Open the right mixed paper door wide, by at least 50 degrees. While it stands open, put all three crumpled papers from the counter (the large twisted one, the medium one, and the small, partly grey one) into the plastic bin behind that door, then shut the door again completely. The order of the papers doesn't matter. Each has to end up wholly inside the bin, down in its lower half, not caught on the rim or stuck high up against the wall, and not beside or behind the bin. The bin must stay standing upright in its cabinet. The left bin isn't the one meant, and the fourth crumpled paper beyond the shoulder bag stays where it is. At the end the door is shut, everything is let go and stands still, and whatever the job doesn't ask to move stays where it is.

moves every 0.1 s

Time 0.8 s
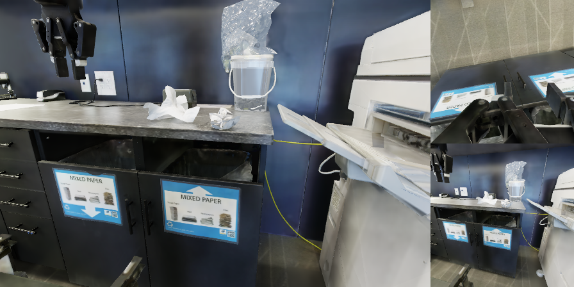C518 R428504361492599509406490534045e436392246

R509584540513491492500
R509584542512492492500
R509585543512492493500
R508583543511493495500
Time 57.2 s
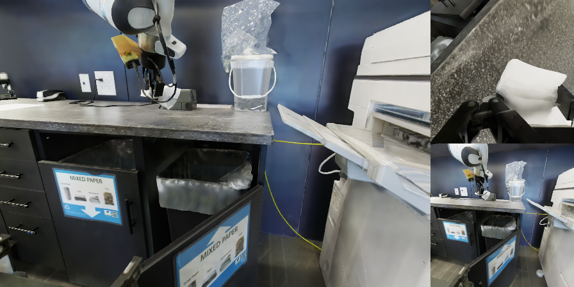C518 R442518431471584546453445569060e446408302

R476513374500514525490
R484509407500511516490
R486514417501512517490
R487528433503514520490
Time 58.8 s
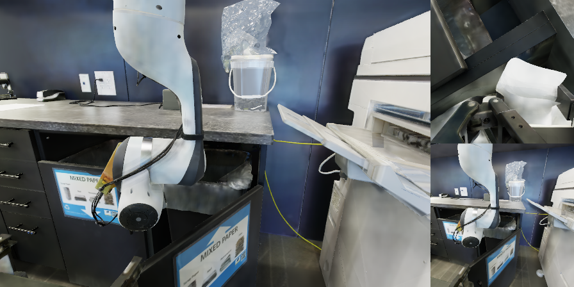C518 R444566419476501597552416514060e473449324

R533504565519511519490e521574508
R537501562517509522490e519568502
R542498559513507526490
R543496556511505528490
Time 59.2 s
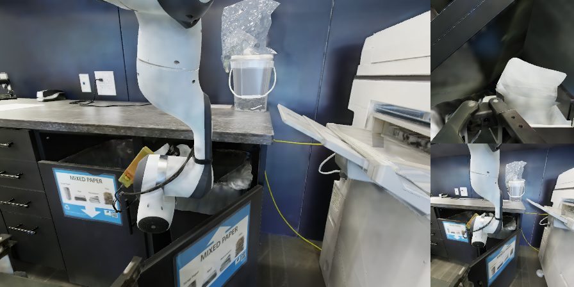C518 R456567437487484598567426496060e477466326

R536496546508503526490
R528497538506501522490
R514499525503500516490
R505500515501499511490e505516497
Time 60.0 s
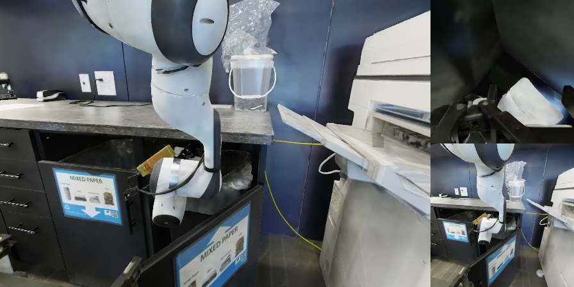C518 R465566448495475597580441489080e479477325

R496499502500498503513
R497499502
hold
hold
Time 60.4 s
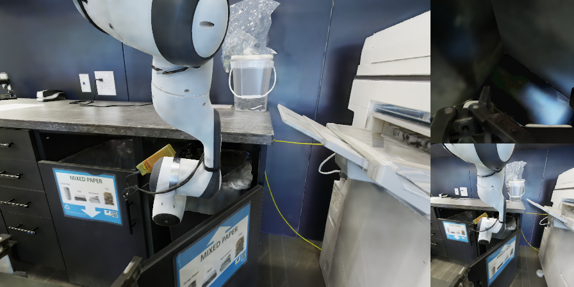C518 R464565448494475597582443490089e480478325

hold
hold
hold
hold
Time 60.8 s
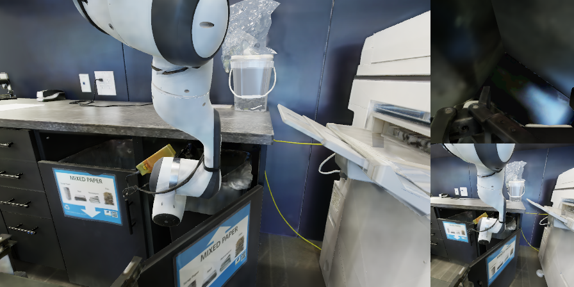C518 R464566448494475597582443491089e480478325

hold
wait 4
R505502489494501501460
R510503478488502502460
R520505455478503504460
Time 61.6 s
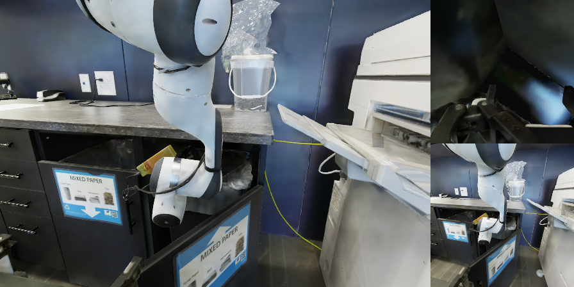C518 R465568447494478597582443492077e480477325

R529503435469504505460
R536498419466503503460e530404465
R538493409467501502460e524401460
R538489406470500500460
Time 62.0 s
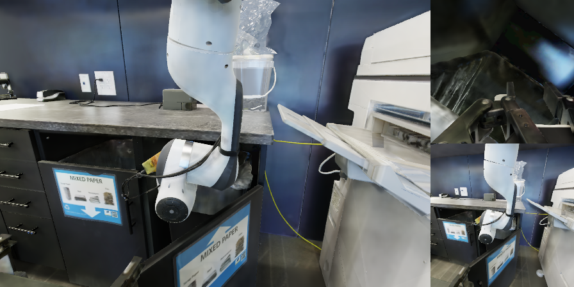C518 R478573429497510599584446508035e490457316

R536488406474499499461
R533488407476497497470
R534488409478496496479
R537488408478496495489
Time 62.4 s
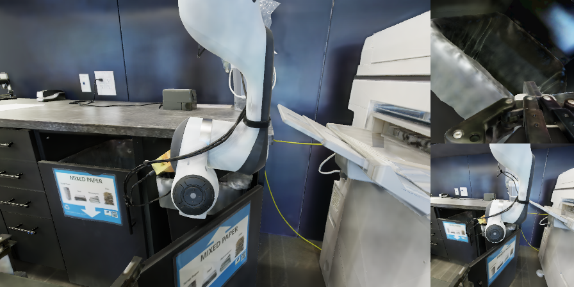C518 R491574405496534594581446523001e493439306

R540487407478496494500
R540489406479496493500
R540491406479496493500
R536499408480496493500
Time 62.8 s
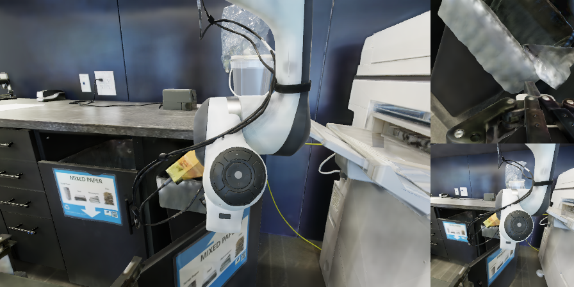C518 R505575379495555584575447540000e493428298

R533506411480496493500
R524521417480494492500e493487493
R516532422480492493500e497499503
R495541442482490494500
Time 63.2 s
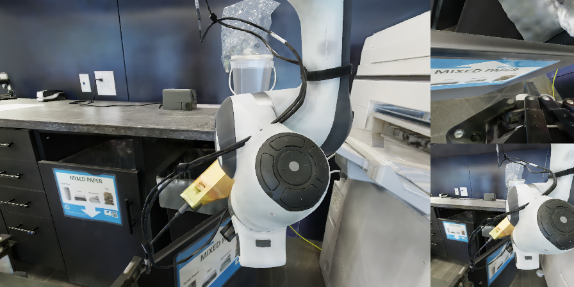C518 R515581357495569572569450553000e493424294

R477547460483487494500
R462540486488488496500
R458532504492489497500
R468519513496493497500
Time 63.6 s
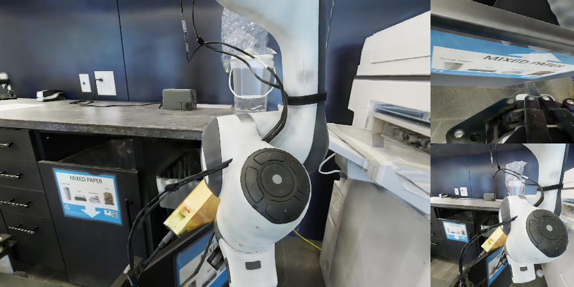C518 R505593349489579561560457567000e492430300

R477510515498497497500
R485503512499499497500
R489500509499500497500
R489499508500499497500
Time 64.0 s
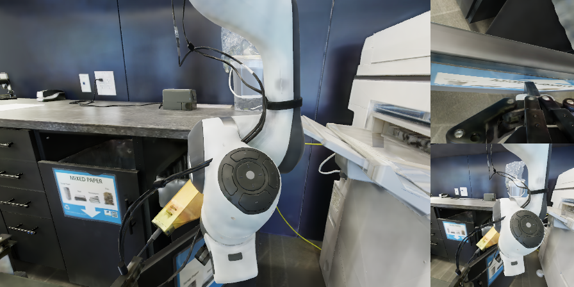C518 R499595353487579560558457569000e490432304

R487500509
R481500512501497498500
R475500517502496498500
R466500525503495498500
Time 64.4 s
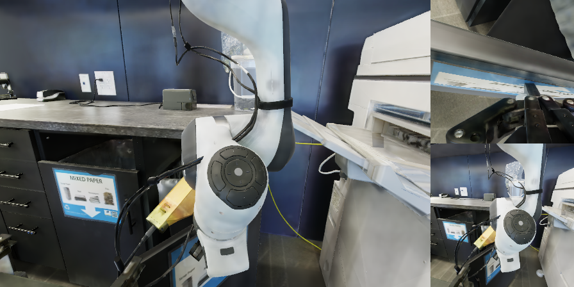C518 R495595356487578561556456570000e488432306

R459500532505494498500
R455500543508494497500
R454499551510493497500
R458499559514494496500
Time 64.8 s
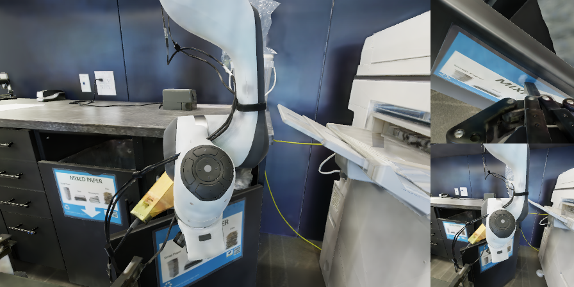C518 R485595366484576563552452571000e485433310

R463499564516495496500e479517526
R471500566518497495500e481521525
R478501565519498494500
R487501561519499493500
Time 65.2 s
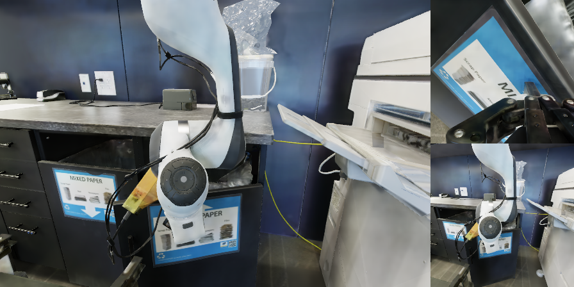C518 R474594384482565574547440564000e480438316

R494502557518500493500
R499502550516502493500
R502502545515502493500
R502502540514503494500
